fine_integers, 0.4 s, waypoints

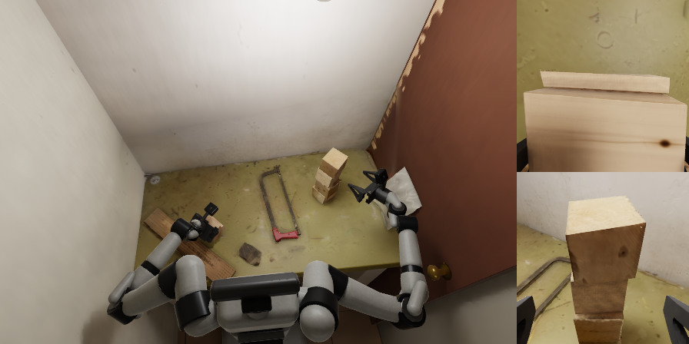R 442 -434 298, 80 56 -21, 57 -82 -1, 89. L 387 182 103, 32 -30 -90, -68 -73 0, 78. Camera -138 -10 1304, 55 -3 -84, -10 -99 -3
44230,-43403,29779,-20885,-6353,-16823,8874,38708,18233,10322,27030,-10644,6299,7756

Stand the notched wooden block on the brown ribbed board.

44230,-43404,29779,-20893,-6351,-16826,8957,34391,28359,9451,27060,-10667,6104,6078
